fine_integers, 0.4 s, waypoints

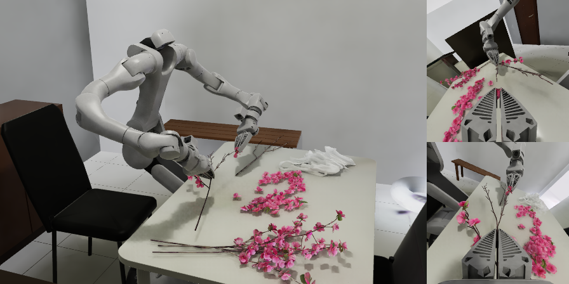R 333 -252 101, 18 74 -65, 93 8 36, 4. L 373 -9 130, -3 -90 -43, -87 23 -44, 8. Camera 874 -1733 823, -32 88 -34, 94 34 0
33317,-25176,10112,-15813,-20293,-10890,379,37341,-881,13038,11235,-19718,12248,770

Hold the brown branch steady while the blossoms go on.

33285,-25185,10081,-15820,-20283,-10873,0,36929,-2197,13913,11256,-19705,12253,0
